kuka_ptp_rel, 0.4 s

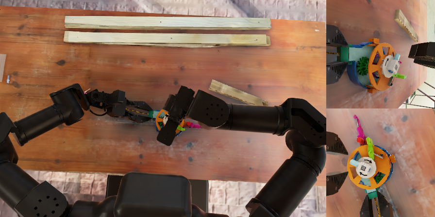R joints -88 -43 93 -129 12 22 90, 361 -59 138, 13 -3 -99, 37 93 2, 33. L joints -61 60 -92 -101 43 0 -40, 366 56 23, -3 -82 -57, -100 3 0, 30. Camera 141 -22 1122, 22 2 -97, 7 -100 0

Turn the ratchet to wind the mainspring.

R: PTP_REL {A1 -9.60, A2 2.17, A3 15.77, A4 -11.23, A5 23.90, A6 -11.17, A7 -0.85}
R: GRIP(33.5)
L: GRIP(0.0)
